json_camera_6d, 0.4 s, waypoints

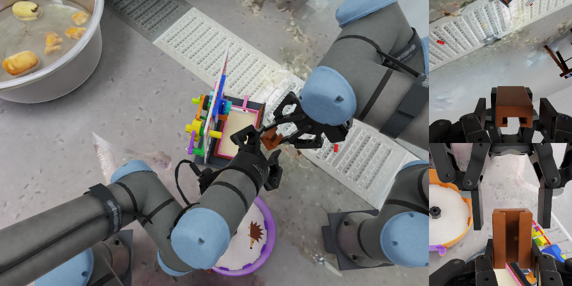R 140 -19 607, -67 37 64, -57 -82 -12, 37. L 123 -3 583, 48 -46 75, -57 -81 -13, 58. Camera 973, 3 -34 -94
{"right": {"position": [0.140, -0.019, 0.607], "rotation": [-0.480, 0.448, -0.755, -0.566, -0.815, -0.124], "gripper": 0.037}, "left": {"position": [0.123, -0.003, 0.583], "rotation": [-0.667, 0.367, 0.648, -0.572, -0.810, -0.130], "gripper": 0.058}}

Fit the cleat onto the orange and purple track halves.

{"right": {"position": [0.140, -0.019, 0.607], "rotation": [-0.479, 0.449, -0.754, -0.567, -0.814, -0.125], "gripper": 0.000}, "left": {"position": [0.123, -0.004, 0.583], "rotation": [-0.660, 0.363, 0.657, -0.576, -0.807, -0.133], "gripper": 0.018}}
